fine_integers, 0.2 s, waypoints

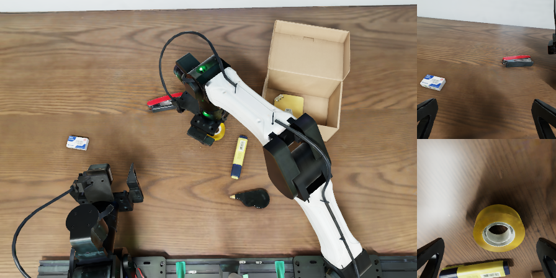R 353 35 41, -8 -3 -100, 87 -49 -6, 91. L 218 263 138, 93 4 -36, 7 -100 6, 93. Camera 28 37 895, 33 1 -95, -1 -100 -1
35342,3513,4148,-26959,-15741,1317,9144,21816,26349,13817,25756,1375,17725,9280

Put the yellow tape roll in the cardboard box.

36235,3417,2385,-27674,-16104,2281,9148,21816,26349,13818,25747,1371,17738,9280
